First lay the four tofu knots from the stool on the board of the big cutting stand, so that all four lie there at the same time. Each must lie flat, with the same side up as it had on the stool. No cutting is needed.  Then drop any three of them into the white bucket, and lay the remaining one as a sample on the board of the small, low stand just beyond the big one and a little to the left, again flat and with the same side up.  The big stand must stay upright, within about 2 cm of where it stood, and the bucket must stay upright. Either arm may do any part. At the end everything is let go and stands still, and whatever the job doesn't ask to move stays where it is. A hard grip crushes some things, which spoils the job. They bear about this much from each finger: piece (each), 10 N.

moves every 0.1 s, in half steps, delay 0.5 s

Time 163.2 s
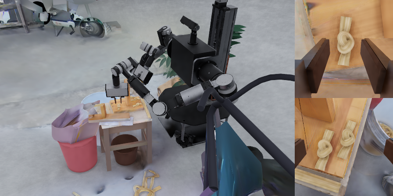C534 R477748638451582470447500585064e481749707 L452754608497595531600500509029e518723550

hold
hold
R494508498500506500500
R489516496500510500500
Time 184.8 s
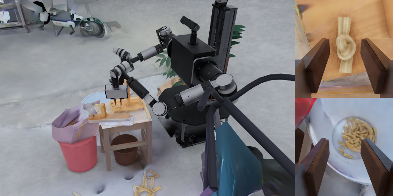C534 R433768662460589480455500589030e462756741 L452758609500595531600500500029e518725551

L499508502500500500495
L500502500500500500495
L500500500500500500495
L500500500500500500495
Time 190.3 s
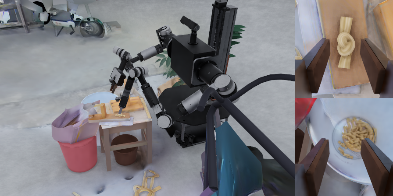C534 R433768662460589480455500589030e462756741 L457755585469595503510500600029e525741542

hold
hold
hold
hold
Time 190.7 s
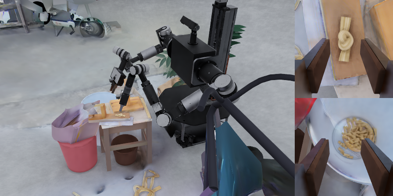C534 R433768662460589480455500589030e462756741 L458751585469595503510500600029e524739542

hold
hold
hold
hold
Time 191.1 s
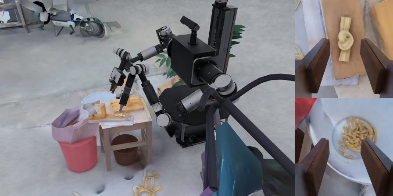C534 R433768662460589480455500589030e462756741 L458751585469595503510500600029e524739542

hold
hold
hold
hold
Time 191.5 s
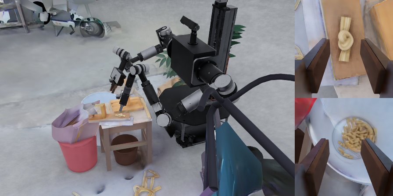C534 R433768662460589480455500589030e462756741 L458751585469595503510500600029e524739542

done
